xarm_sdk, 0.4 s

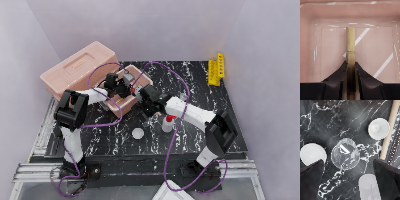R 269 -31 114, 38 38 -85, 71 -71 0, 83. L 467 76 33, 53 -61 -59, -75 -66 0, 12. Camera -153 -28 897, 54 -3 -84, -2 -100 2
right.set_servo_cartesian([269.2, -30.6, 114.1, 179.9, -32.2, 45.2])
right.set_gripper_position(768)
left.set_servo_cartesian([466.7, 75.9, 33.3, 179.8, -54.0, -48.6])
left.set_gripper_position(113)

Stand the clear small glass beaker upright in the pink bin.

right.set_servo_cartesian([264.9, -26.7, 109.9, 179.9, -31.8, 46.6])
right.set_gripper_position(766)
left.set_servo_cartesian([467.6, 76.8, 35.3, 180.2, -54.1, -48.7])
left.set_gripper_position(0)
